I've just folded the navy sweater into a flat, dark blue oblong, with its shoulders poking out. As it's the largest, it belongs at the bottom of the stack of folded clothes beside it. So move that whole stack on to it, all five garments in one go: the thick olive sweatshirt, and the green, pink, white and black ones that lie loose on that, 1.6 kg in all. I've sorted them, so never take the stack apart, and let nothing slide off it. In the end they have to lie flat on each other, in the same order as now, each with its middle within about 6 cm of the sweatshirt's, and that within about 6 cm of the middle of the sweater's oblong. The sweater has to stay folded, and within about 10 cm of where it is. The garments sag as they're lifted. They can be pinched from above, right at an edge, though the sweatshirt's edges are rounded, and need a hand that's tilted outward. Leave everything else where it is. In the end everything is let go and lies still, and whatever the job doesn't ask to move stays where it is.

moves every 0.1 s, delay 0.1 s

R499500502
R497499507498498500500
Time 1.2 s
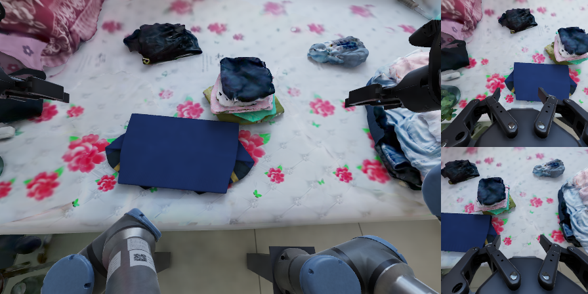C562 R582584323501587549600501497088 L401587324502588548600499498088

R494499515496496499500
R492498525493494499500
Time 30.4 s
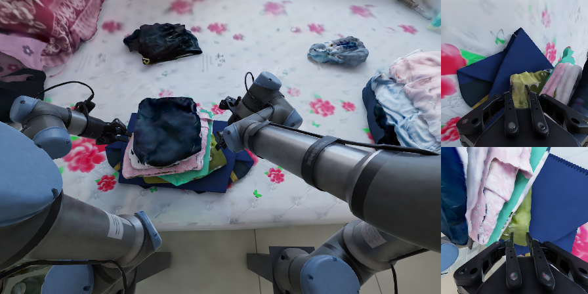C562 R500667336457587475573550547031 L408669347549584524575446537030

hold
hold
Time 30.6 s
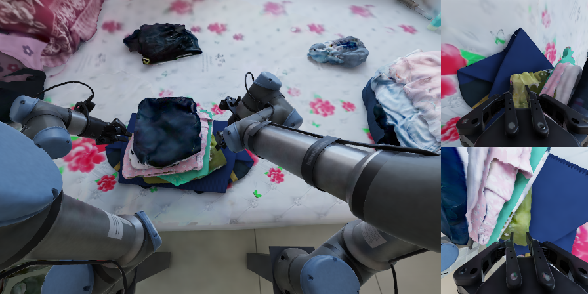C562 R500667336457587475573550547031 L408669347549584524575446537030

hold
R503496501 L498496499
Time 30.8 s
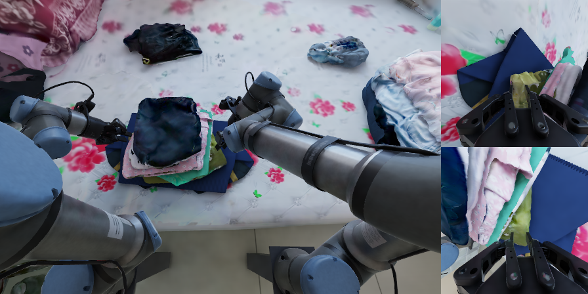C562 R500667336457587475573550547031 L408669347549584524575446537030

R505491503 L495492497
R509482505 L490482495
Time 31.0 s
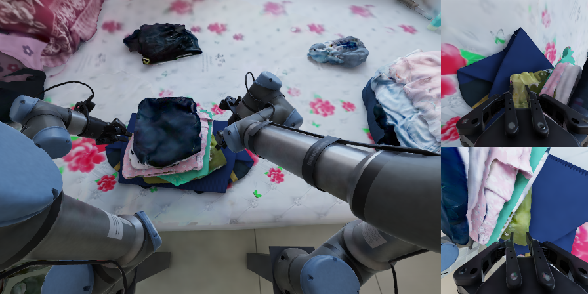C562 R501667336457587475573550547031 L408669347549584524575446537030

R510475507 L486476494
R514464509500500500515 L482464492501500500515
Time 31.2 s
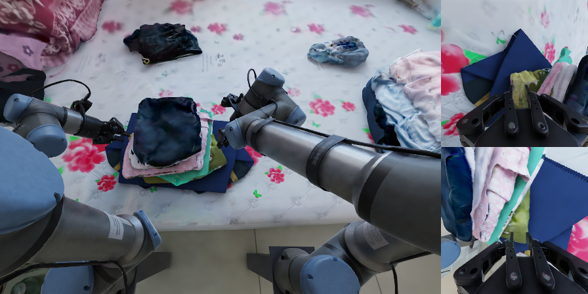C562 R503663337457587475573550547031 L406666346549584524575445537030

R516457511500500500515 L480458491500500500515
R517452511500500500530 L480453491500500500530
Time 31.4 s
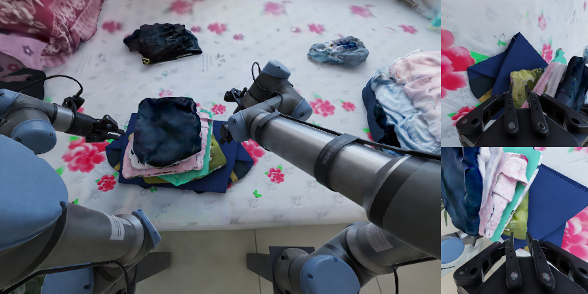C562 R505657339457587475573550547037 L403659345549584524575445537037

R516452510500500500518 L481453491500500500517
R512460508500500500514 L485461493501500500514
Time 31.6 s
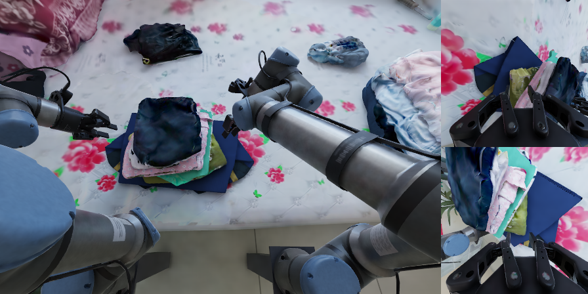C562 R508648341457587475573550546051 L399651343549584524575445537052

R509468506 L488468495
R505483503 L494484498
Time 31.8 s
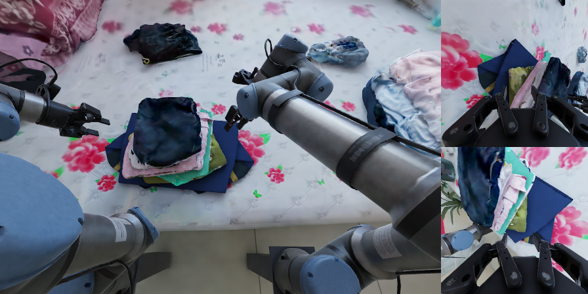C562 R510641342457587475573550546060 L397644342550583524575445536060

R502492502 L497492499
hold
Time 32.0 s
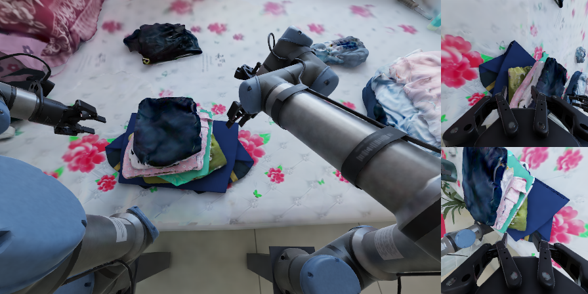C562 R511638342457587475573550546060 L396641341549583524575445536060

hold
hold
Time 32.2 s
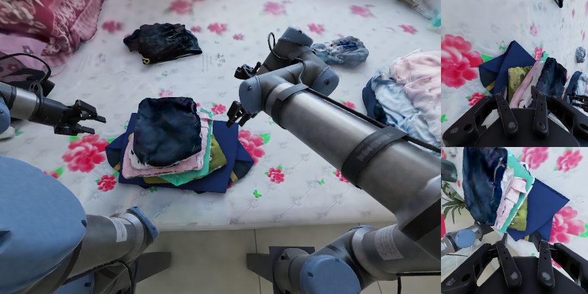C562 R511638342457587475573550547060 L396641341549583524575445536060

hold
hold
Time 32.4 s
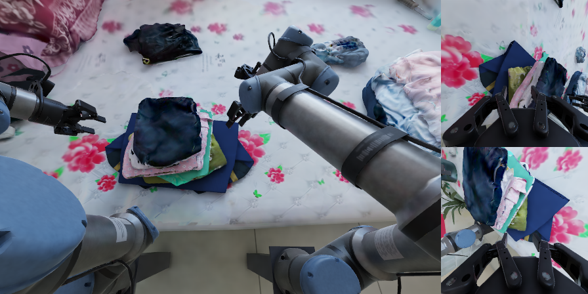C562 R511638343457587475573550547060 L396641341549583524575445536060

hold
hold
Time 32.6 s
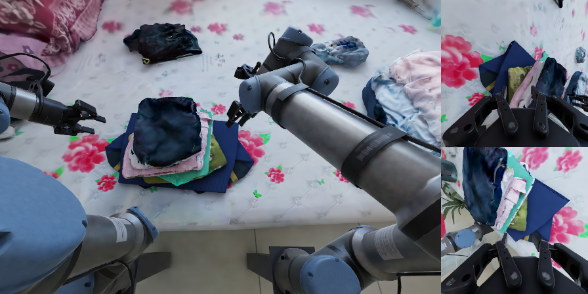C562 R511638343457587475573550547060 L396641341549584524575445536060

hold
hold
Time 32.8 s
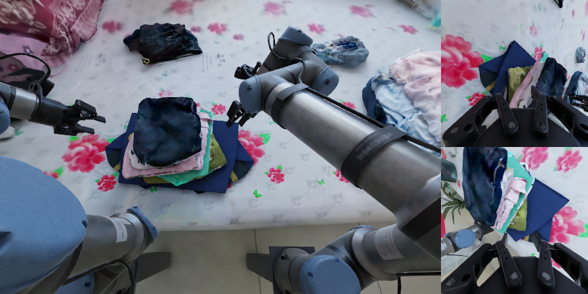C562 R511638343457587475573550547060 L396641341549584524575445536060

hold
hold
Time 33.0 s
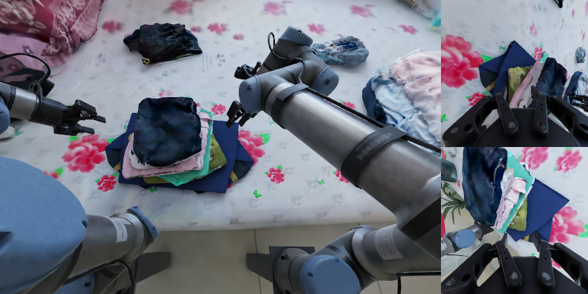C562 R511638343457587475573550547060 L396641341549584524575445536060

hold
hold
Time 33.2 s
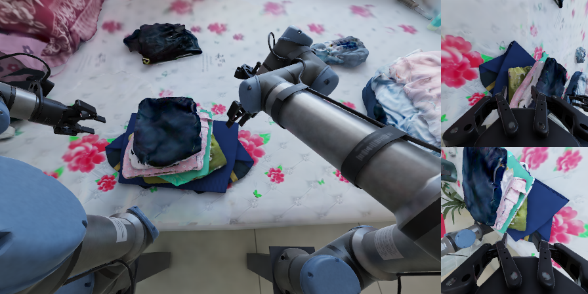C562 R511638343457587475573550547060 L396641341549584524575445536060

done
